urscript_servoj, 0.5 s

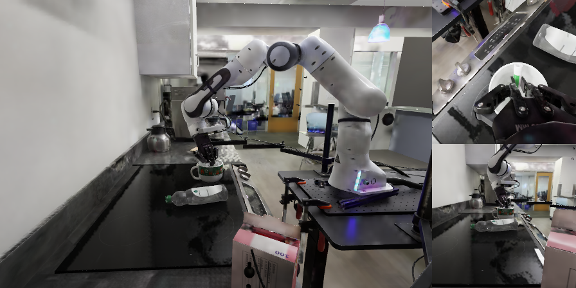R joints -17 45 -8 -89 18 104 14, 536 -186 74, -35 37 -86, 75 66 -2, 19. Camera 563 832 442, -4 -97 -24, -100 4 0
servoj([-0.2998, 0.7866, -0.1481, -1.5496, 0.3159, 1.8195, 0.2521])
rq_move(201)

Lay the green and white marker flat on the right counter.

servoj([-0.3015, 0.7555, -0.1453, -1.5674, 0.3263, 1.8224, 0.2607])
rq_move(254)
